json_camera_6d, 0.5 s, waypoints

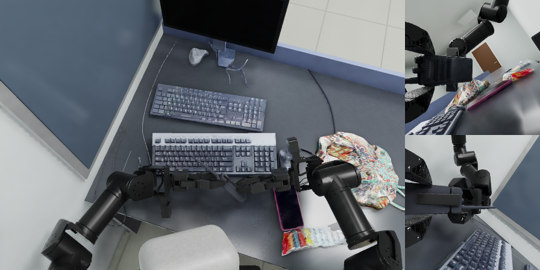R 117 169 1145, -98 18 9, 6 -16 99, 51. L 66 150 1146, 100 1 -7, 7 -15 99, 51. Camera 1243, -1 -41 -91
{"right": {"position": [0.117, 0.169, 1.145], "rotation": [-0.194, -0.970, -0.144, 0.064, -0.159, 0.985], "gripper": 0.051}, "left": {"position": [0.066, 0.150, 1.146], "rotation": [-0.004, 0.989, 0.149, 0.067, -0.149, 0.987], "gripper": 0.051}}

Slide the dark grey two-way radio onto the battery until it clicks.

{"right": {"position": [0.122, 0.167, 1.144], "rotation": [-0.194, -0.970, -0.145, 0.064, -0.160, 0.985], "gripper": 0.087}, "left": {"position": [0.069, 0.152, 1.145], "rotation": [-0.002, 0.988, 0.153, 0.045, -0.153, 0.987], "gripper": 0.011}}
